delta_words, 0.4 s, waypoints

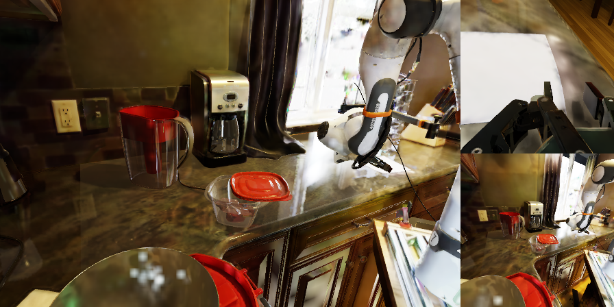R 636 396 931, 88 45 16, 19 -3 -98, 36. Camera 425, 1 36 93, 100 -4 0

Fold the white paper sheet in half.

R right 1 down 19 away 3 tipaway 1 cw 1 tipleft 1 open 1
